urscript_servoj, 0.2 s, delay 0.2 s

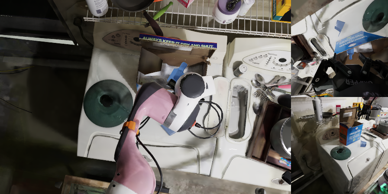R joints -17 -8 -4 -110 0 113 2, 531 -202 319, 17 -4 -98, 38 92 2, 88. Camera 256 -96 1401, 21 4 -98, 17 -98 0
servoj([-0.2922, -0.1396, -0.0742, -1.9282, 0.0070, 1.9758, 0.0333])
rq_move(0)

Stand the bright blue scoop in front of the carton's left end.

servoj([-0.2741, 0.0803, -0.0616, -1.7195, 0.0522, 1.9527, 0.0274])
